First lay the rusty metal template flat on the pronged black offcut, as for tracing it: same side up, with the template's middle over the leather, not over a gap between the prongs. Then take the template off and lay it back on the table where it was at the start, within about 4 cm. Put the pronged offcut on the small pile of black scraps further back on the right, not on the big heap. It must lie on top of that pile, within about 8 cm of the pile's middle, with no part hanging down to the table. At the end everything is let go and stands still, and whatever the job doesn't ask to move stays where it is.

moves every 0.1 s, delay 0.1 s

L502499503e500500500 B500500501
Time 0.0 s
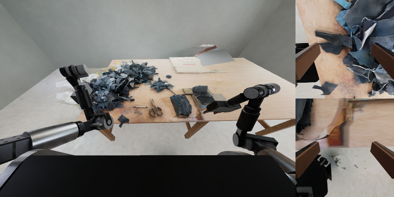C550 R618643332499597524600502498074e643643282 L381639354499600502503498600074e412627306 E500548

L510497511502503501500e500499501
L520495521505506502500e500499501
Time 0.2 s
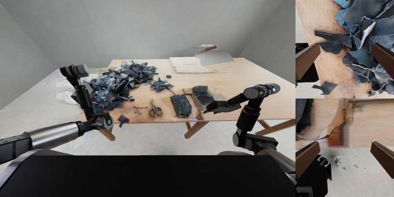C550 R617643332499597524600502498074e643643282 L383638356499600503505497600074e412627307 E500548

L531494528506507502500e500499502
L543493532506509502500e499498503
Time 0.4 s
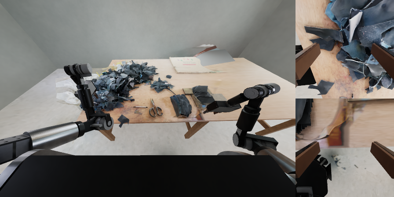C550 R617643332499597524600502498074e643643282 L390637362498600509510492599074e412627307 E500548

L556494532506511501500e500497504
L567496527505512500500e501497503
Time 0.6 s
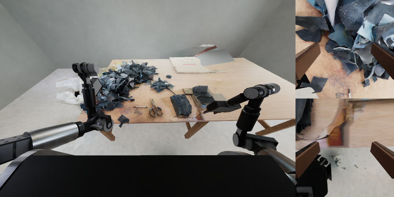C550 R617643332499597524600502498074e643643282 L402636370498599514519487597074e412626308 E500548

L576500519503513500500e501497504
L581507508502512500500e502497503
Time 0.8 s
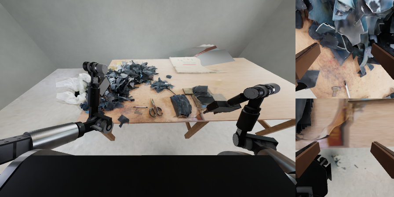C550 R618643332499597524600502498074e643643282 L420635375500599517528484595074e412626308 E500548

L583513496500512500500e503498502
L581519483497511500500e503497502
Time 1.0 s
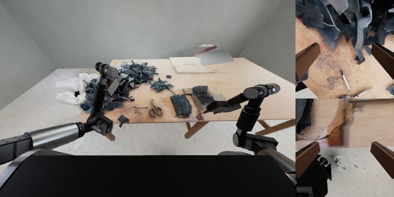C550 R617643332499597524600502498074e643643282 L439638374502599517537484591074e413625309 E500548

L574524473495509500500e503497502
L565527466494508501500e504498501
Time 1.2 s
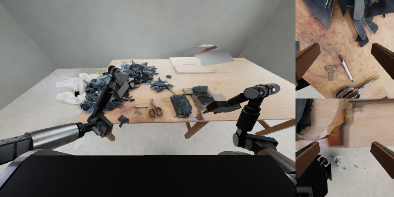C550 R618643332499597524600502498074e643643282 L456643368503599513543487589074e414624310 E500548

L553528462493506502500e504498501
L541527462493504502500e503499500
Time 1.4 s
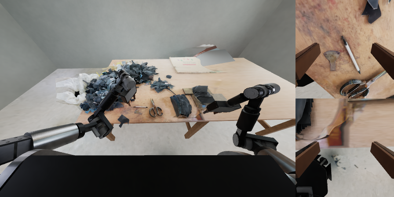C550 R617643332499597524600502498074e643643282 L468650360503600508548492588074e414624310 E500548

L530524466494503502500e503499500
L520518474495502502500e503499500
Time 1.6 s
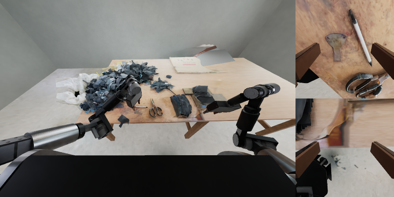C550 R617643332499597524600502498074e643643282 L475655352501600503550497587074e415624310 E500548

L510510485497501502500e502499500
L503503494e501500500
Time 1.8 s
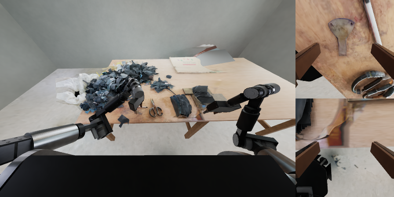C550 R617643332499597524600502498074e643643282 L478658348500600500550500586074e415624310 E500548

hold
hold
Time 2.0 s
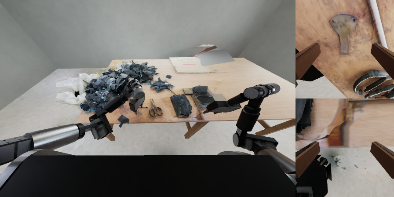C550 R617643332499597524600502498074e643643282 L478658348500600500551500586074e416624310 E500548

hold
hold
L501503499500499500460
